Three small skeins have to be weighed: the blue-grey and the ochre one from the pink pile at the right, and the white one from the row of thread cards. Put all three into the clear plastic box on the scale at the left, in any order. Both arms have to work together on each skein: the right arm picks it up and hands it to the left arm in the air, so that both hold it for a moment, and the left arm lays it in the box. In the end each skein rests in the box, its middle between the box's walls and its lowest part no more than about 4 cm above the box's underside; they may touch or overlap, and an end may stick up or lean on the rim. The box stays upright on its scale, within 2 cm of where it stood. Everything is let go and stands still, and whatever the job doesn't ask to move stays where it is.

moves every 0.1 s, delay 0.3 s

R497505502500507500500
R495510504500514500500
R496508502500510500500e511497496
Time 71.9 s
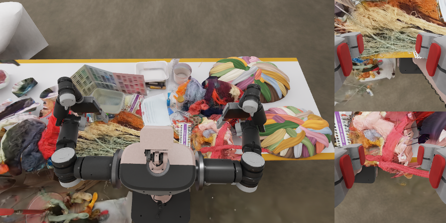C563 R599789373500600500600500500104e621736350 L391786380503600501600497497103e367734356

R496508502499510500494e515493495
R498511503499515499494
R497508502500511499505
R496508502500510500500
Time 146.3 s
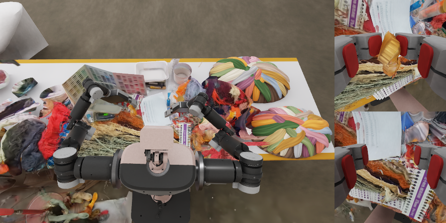C563 R514822408465592520594532513095e584757348 L443808418543589516590459486016e376748355

R503509505502499496500 L487502506502500503500
R502506504501499497500 L491502504
R502507504501500497500 L491502503501500502500
R503509506502500497500 L488502505501500503500
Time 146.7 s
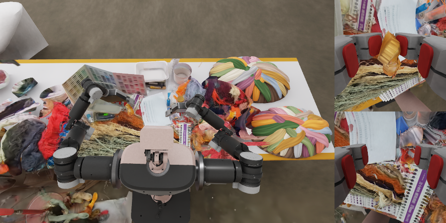C563 R515826411471593523595526515095e583757348 L437809421540590519592463485016e375747354

R503510506503500496500 L487502506502500503500
R504511505503500496500 L487502506502500503500
R503511505502499496500 L487501505502500503500
R504511505502499496500 L487502505502500503500
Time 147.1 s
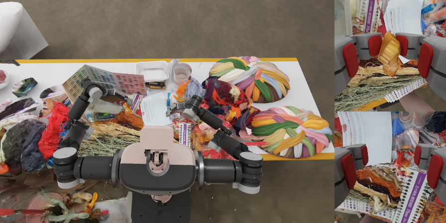C563 R517830414476594526597520516096e581756348 L432810423536591521593467484016e374747354

R503510505502500496500e489504495 L487502505502500503500
R502507504502500497500e489504494 L491502503
R501508503501500498500 L491502504501500502500
R503510505502499496500 L488502505502500503500
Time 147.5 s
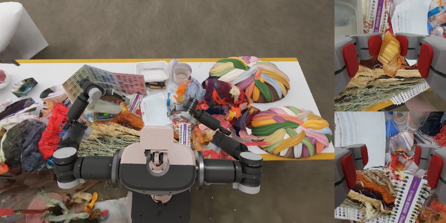C563 R518834416481594529597514518096e580757348 L427811425532592523594471483016e372747354

R503511506502499496500 L487502505502500503500
R503511506502500496500 L487502505501500503500
R504511506503500496500 L487502506502500503500
R503511506503499496500e490504494 L487502506502500503500
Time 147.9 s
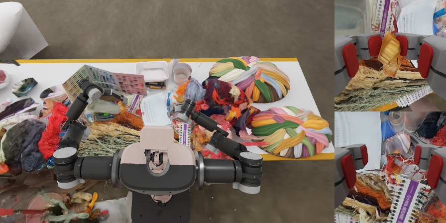C563 R520838418486594531598509518096e576758346 L422812427528592526595476482016e371746353

R504512506502499496500e488503494 L487503505502500503500
R501508503 L491502503
R500503501 L491502503501500502500
L488502505501500503500
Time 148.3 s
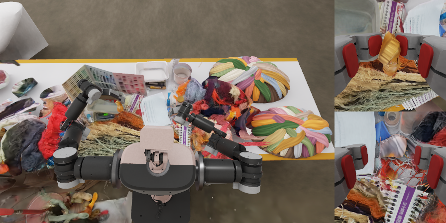C563 R521842421491593535598502519096e574759345 L417812430525593528596480482016e370746353

L487503506502500503500
L487503506502500503500
L487503505502500503500
Re495502497 L487502505502500503500
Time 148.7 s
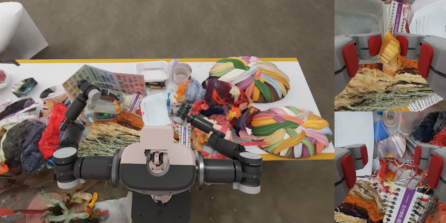C563 R522844421492593535598501520096e573759344 L413813432522593530597483482016e368746352

Re495502496 L487502505501500503500
L491502504
L492505504501500502500
L491506506502500503500
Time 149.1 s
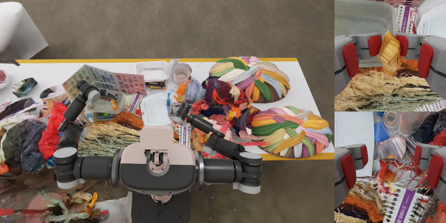C563 R521843422492593535598501520096e572759344 L407815434517593533598488481016e367747352

L490508506502500503500
L490508506502500503500
L490508506502500503500
L491507506
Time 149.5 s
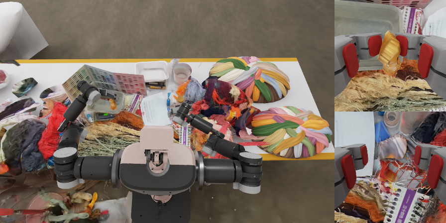C563 R521843421492593535598501520096e572759344 L404816437515593535598492481016e366747351

L494510505
L497512505
L498513505
L499513506
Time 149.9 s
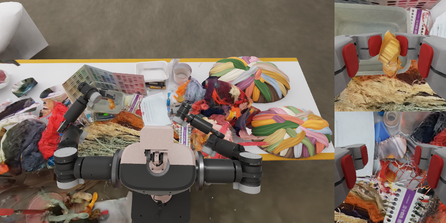C563 R521843422492593535598501520096e572759343 L400820440512592537598495481016e366749350

L499514506
L499514505
L499508503
L500508503
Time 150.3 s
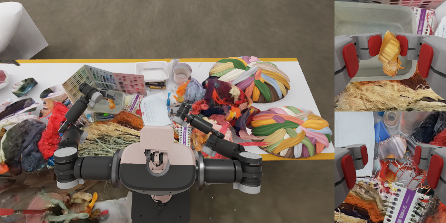C563 R521843421492593535598501520096e572759343 L399825442512592537598495481016e367749350

L501512504
L501513505
L501513505
L502513505
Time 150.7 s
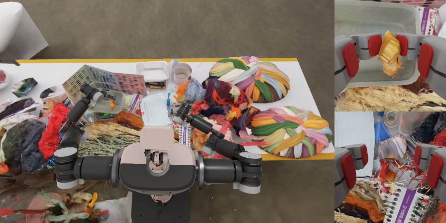C563 R521843421492593535598501520096e572759343 L399829444512592537598495481016e368750351

L502513504
L501514504
L500509503
L500504501500500501531
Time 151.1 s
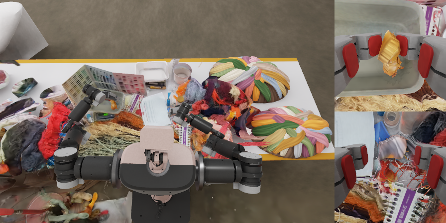C563 R521843421492593535598501520096e572759343 L400835446512592537598495481016e370751351

L500501500500500501531
L500500500500500500510
hold
hold
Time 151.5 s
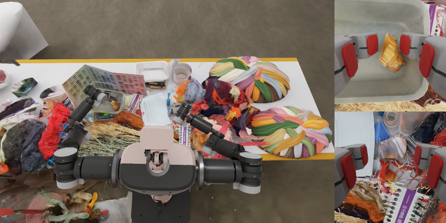C563 R521843421492593535598501520096e572759343 L400837447511592537598496481046e372751351

hold
hold
hold
hold
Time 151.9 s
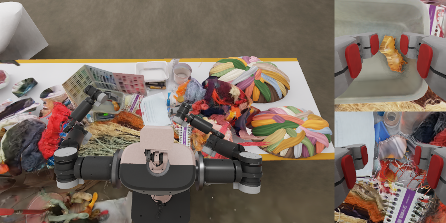C563 R521843421492593535598501520096e572759343 L400837447511592537598496481046e372751351

L500495498
L499489496
L499487495
L498487495
L498486495
L498486495
L499492497
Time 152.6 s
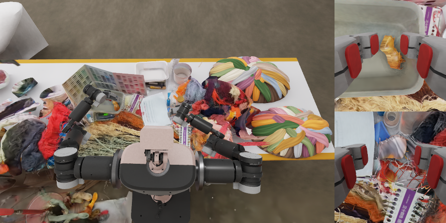C563 R521843421492593535598501520096e572759343 L400833446511592538598496481046e370751351

L499492497
L499489496
L499487495
L499487495
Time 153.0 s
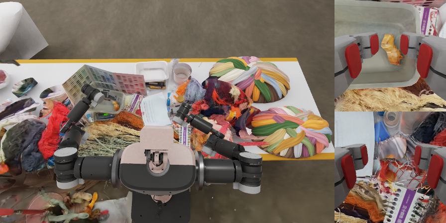C563 R521843421492593535598501520096e572759343 L400829443511592537598496481046e368750350

L499488496
L499489496
L499490497
L499491497
